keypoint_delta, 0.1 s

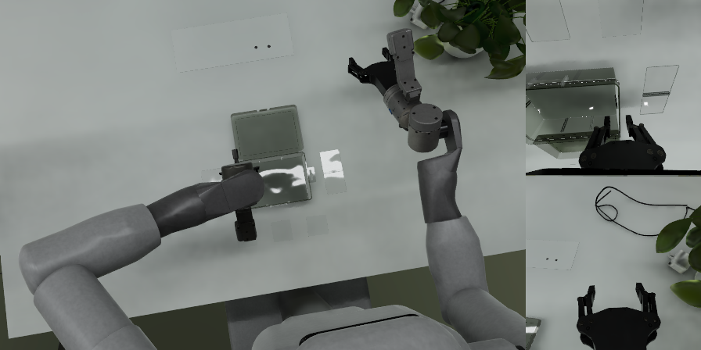R 240 1017 397, -25 58 77, 95 2 30, 72. L -49 1093 145, -4 98 21, -99 -1 -15, 28. Camera 1131, 0 99 13, 100 0 0

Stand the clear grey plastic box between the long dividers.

L500498500493500498508500500
